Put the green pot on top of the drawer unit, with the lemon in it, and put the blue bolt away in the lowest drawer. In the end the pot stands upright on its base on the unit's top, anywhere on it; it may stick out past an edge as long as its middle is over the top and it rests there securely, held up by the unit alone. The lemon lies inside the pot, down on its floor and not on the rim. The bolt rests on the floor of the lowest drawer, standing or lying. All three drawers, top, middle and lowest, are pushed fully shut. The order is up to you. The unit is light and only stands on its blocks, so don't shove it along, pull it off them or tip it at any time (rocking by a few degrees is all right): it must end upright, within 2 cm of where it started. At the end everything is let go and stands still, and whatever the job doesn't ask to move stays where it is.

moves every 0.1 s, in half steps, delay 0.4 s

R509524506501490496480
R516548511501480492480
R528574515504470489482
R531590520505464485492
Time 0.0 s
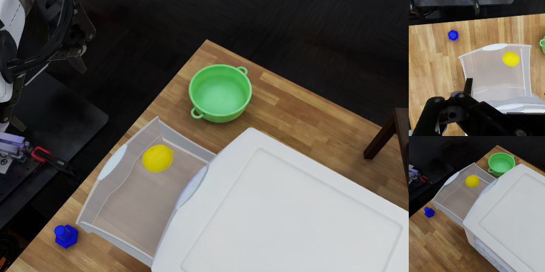C561 R459592312494598518562490578087e355533350

R528578517506468487500
R527578519507466485500
R529578519507464483500
R526566517505470485500
R525572519505468485500
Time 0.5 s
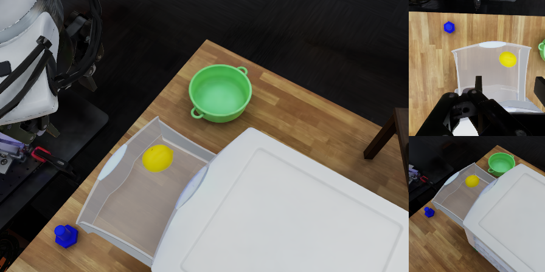C561 R462602314496598518550487585067e355533350

R527576519507466483500
R526566517507470485500
R526572517507470485500
R528576517507468483500
R528570517505470485500
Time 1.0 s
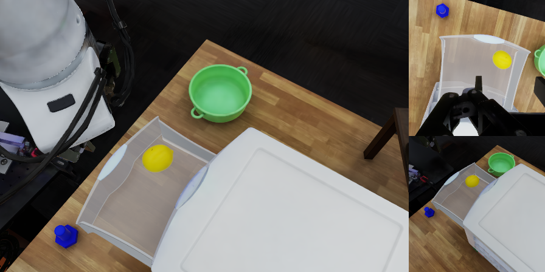C561 R467616317499598519531482593067e357533348

R525578519505470485500
R525582520504472487500
R525584520506474487500
R523590522506478489500
R521590522504482490500
